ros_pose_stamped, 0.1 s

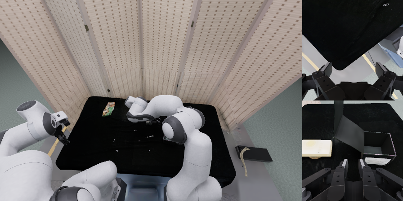R 487 -76 155, -7 -75 -66, -100 8 2, 22. L 210 509 315, -1 1 -100, -62 -78 0, 85. Camera -74 -38 1067, 65 3 -76, 7 -100 2
right_pose: {position: {x: 0.4871, y: -0.0760, z: 0.1549}, orientation: {x: 0.621, y: -0.666, z: 0.274, w: 0.308}}
right_gripper: {position: 0.0223}
left_pose: {position: {x: 0.2098, y: 0.5090, z: 0.3153}, orientation: {x: -0.944, y: 0.331, z: 0.008, w: 0.003}}
left_gripper: {position: 0.0850}

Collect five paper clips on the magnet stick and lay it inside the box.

right_pose: {position: {x: 0.4602, y: -0.0649, z: 0.1328}, orientation: {x: 0.676, y: -0.671, z: 0.202, w: 0.226}}
right_gripper: {position: 0.0424}
left_pose: {position: {x: 0.2099, y: 0.5091, z: 0.3152}, orientation: {x: -0.944, y: 0.330, z: 0.008, w: 0.003}}
